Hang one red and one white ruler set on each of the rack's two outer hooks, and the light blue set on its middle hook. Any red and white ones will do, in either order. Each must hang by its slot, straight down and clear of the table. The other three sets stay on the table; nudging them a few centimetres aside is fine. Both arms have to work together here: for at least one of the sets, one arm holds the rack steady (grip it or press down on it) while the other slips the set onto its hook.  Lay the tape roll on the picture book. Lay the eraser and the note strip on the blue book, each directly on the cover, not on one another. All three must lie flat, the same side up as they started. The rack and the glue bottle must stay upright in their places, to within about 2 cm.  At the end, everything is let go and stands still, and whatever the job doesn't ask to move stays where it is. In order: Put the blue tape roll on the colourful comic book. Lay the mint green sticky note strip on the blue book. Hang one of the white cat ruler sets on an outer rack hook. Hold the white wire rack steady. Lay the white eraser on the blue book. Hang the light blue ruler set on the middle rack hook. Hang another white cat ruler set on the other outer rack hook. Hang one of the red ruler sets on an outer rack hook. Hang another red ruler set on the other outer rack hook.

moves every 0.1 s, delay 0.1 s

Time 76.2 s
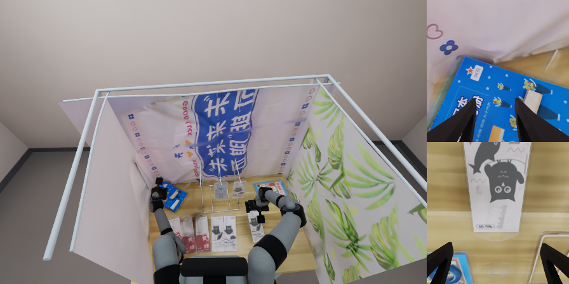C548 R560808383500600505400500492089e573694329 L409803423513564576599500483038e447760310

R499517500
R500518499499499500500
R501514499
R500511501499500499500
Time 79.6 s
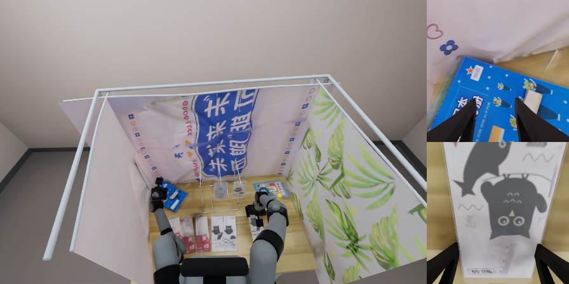C548 R560826383500600500400500491075e563711334 L409803423513564576599500483038e447760310

R498502499500500500492
R498503498500500500492
R499502499500500500495
R499502499500500500495
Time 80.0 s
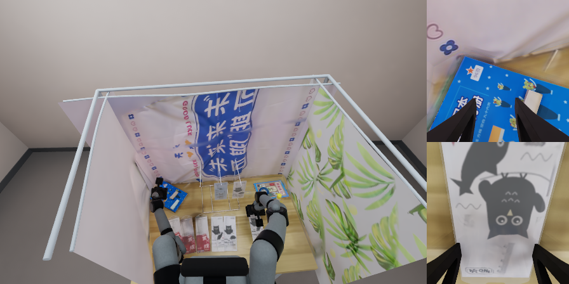C548 R560826383500600500400500491072e563711334 L409803423513564576599500483038e447760310

R499502499500500500506
R499502499
R499502499
R499502499
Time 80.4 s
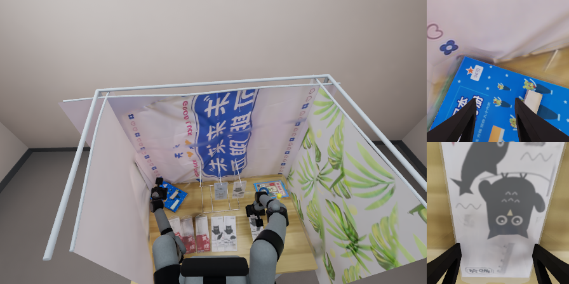C548 R560826383500600500400500491072e564710334 L409803423513564576599500483038e447760310

R499502499
R499503498
R499502498
R499502499
R499502499
R499502499
R499503499
R499502499
R498503498
R497485497
R497467496501500500500
R490459499505500501500
R496459508511501499500
R487466505514501499500
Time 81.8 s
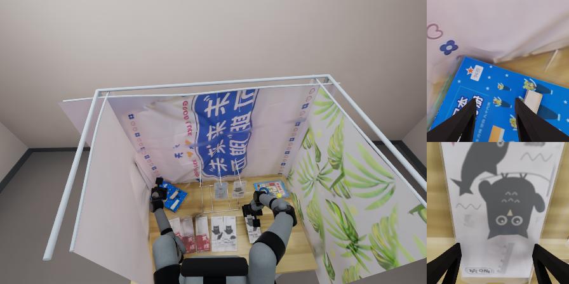C548 R552817382497600503401498490072e569702331 L409803423513564576599500483038e447760310

R475471501514501500500
R469471500516501500500
R468468502519501500500
R465465503521501501500
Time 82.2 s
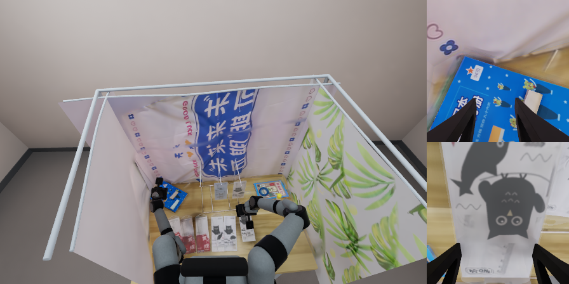C548 R539806381496597524401499490072e576692326 L409803423513564576599500483038e447760310

R464466502521501501500
R464468501520500500500
R464468502520500500500
R463467502521500501500
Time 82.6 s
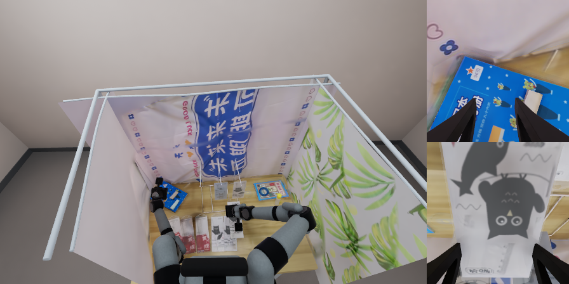C548 R523794381495586551400500490072e578688323 L409803423513564576599500483038e447760310

R461468501521500501500
R456468500521499501500
R454468500520499502500
R454469498520499502500
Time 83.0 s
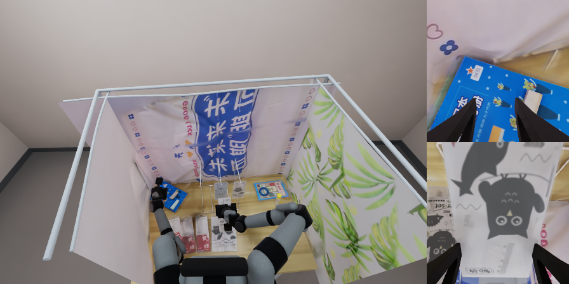C548 R508781383494566575400501491072e575689326 L409803423513564576599500483038e447760310

R455469498520499502500
R453470497520499501500
R453468498520499501500
R457472500519499501500
